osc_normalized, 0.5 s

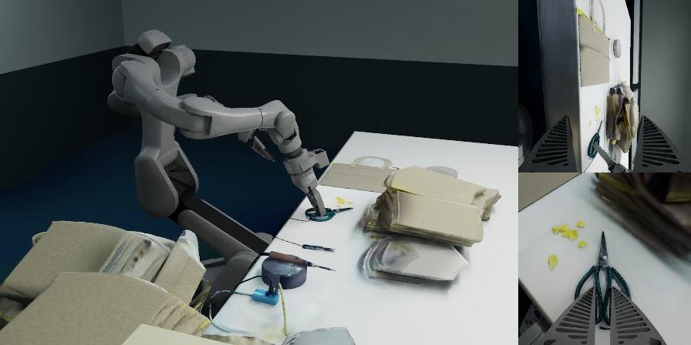R 586 12 20, 31 29 -91, 68 -73 0, 23. L 357 256 157, 92 -2 -39, 38 -1 92, 119. Camera 998 -1730 808, -32 88 -34, 94 34 0

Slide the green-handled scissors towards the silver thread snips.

[-0.054, -0.187, 0.147, -0.003, -0.001, -0.001, 0.69, 0.000, 0.000, 0.000, 0.000, 0.000, 0.000, -0.98]
